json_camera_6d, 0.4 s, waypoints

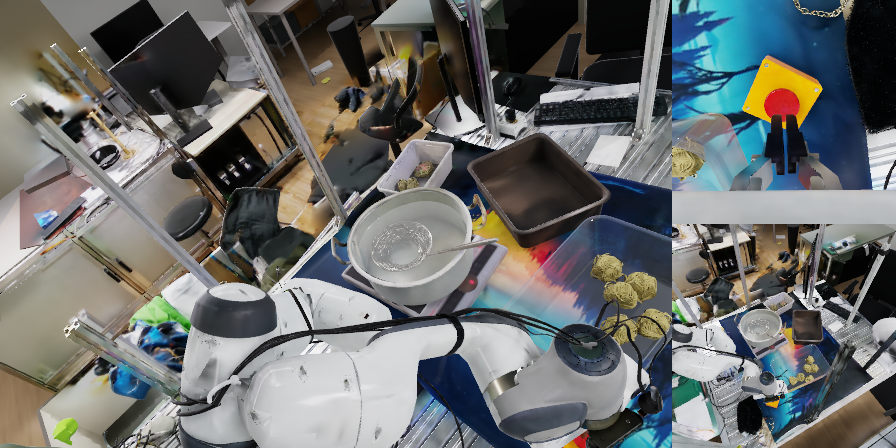R 430 356 723, 37 64 67, -84 54 -5, 0. Camera 1006, -38 -65 -66
{"arm": {"position": [0.430, 0.356, 0.723], "rotation": [0.388, 0.546, -0.743, -0.842, 0.537, -0.046], "gripper": 0.000}}

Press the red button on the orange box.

{"arm": {"position": [0.441, 0.374, 0.742], "rotation": [0.388, 0.546, -0.742, -0.841, 0.539, -0.044], "gripper": 0.000}}
